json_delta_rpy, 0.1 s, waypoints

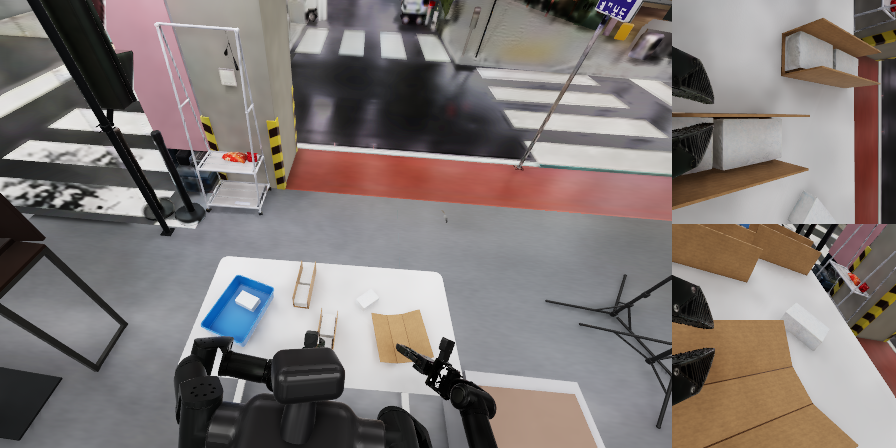R 392 -324 103, 64 53 -56, 10 -77 -63, 19. L 392 24 76, 76 -2 -65, -1 -100 1, 19. Camera -95 -68 1330, 68 5 -73, 10 -99 3

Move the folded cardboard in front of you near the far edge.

{"right": {"position": {"x": -6.2, "y": -45.6, "z": -5.8}, "rotation": {"roll": 3.6, "pitch": 0.8, "yaw": 0.1}}, "left": {"position": {"x": 0.9, "y": -0.5, "z": 0.8}, "rotation": {"roll": -0.3, "pitch": 0.0, "yaw": 0.1}, "grip": 0.00}}
